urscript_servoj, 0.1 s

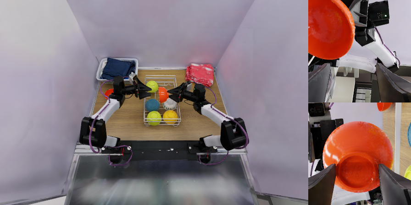R joints 16 77 40 24 -42 79, 314 -69 234, 52 84 -17, -6 -16 -99, 52. L joints -13 80 51 19 61 -81, 296 69 286, 27 -96 -9, 2 -9 100, 56. Camera -165 49 952, 49 -1 -87, -1 -100 1
servoj([0.2743, 1.3447, 0.7044, 0.4149, -0.7291, 1.3816]) # right
rq_move(100) # right
servoj([-0.2196, 1.3963, 0.8946, 0.3300, 1.0727, -1.4147]) # left
rq_move(88) # left

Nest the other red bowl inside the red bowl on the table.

servoj([0.2801, 1.3419, 0.6944, 0.5061, -0.7379, 1.4332]) # right
rq_move(223) # right
servoj([-0.3029, 1.4400, 0.9286, 0.4123, 0.9658, -1.4911]) # left
rq_move(87) # left
